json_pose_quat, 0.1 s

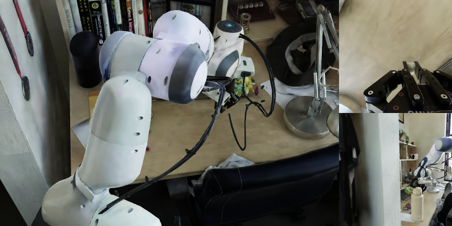R 622 -134 58, -1 -1 -100, 46 89 -1, 20. Camera -338 -253 1175, 61 19 -77, 28 -96 -1
{"arm": {"position": [0.622, -0.134, 0.058], "rotation": [0.003, -0.235, -0.972, 0.004], "gripper": 0.020}}

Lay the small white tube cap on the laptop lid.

{"arm": {"position": [0.637, -0.076, 0.065], "rotation": [0.002, -0.046, -0.999, 0.004], "gripper": 0.000}}
